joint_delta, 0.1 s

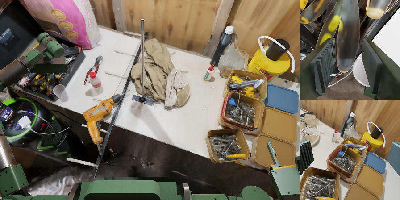R joints 152 22 -53 -131 125 97 32, 181 -478 417, 94 -3 -35, 9 -94 32, 86. L joints -13 61 6 -72 -90 108 -53, 587 441 138, -6 30 -95, 20 -93 -30, 30. Camera 36 -49 1034, 43 -2 -90, 0 -100 2

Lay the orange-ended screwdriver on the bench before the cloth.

L504496495496504507493501
